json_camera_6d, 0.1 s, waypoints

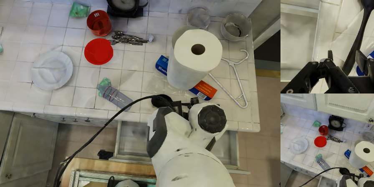R 229 91 770, 15 9 98, -10 -99 11, 46. Camera 860, 0 -26 -97
{"arm": {"position": [0.229, 0.091, 0.770], "rotation": [-0.983, 0.118, 0.142, -0.103, -0.989, 0.109], "gripper": 0.046}}

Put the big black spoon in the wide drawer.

{"arm": {"position": [0.220, 0.071, 0.792], "rotation": [-0.990, -0.017, 0.142, 0.027, -0.997, 0.066], "gripper": 0.046}}
